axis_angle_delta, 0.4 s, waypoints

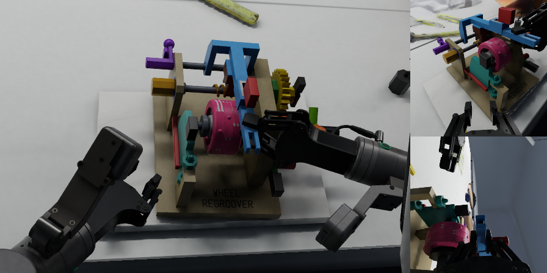R 407 -17 179, 39 92 -2, 7 -1 100, 12. L 365 117 128, 71 -61 -35, -65 -76 0, 29. Camera 2 203 750, 55 -23 -81, -12 -97 19

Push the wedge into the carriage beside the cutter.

right position: 0.0 0.0 0.0; rotation: -0.48 0.65 -0.58 0.1; gripper: 0.0
left position: -4.5 3.0 -7.4; rotation: 0.03 0.04 1.00 25.6; gripper: 2.8
